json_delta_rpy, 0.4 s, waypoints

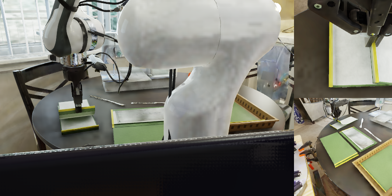R 512 253 68, 2 0 -100, 98 18 2, 4. Camera -407 143 433, 93 -14 -34, -15 -99 0

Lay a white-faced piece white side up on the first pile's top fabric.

{"arm": {"position": {"x": 7.0, "y": 2.0, "z": 191.2}, "rotation": {"roll": -0.3, "pitch": 1.3, "yaw": 0.6}, "grip": 0.01}}
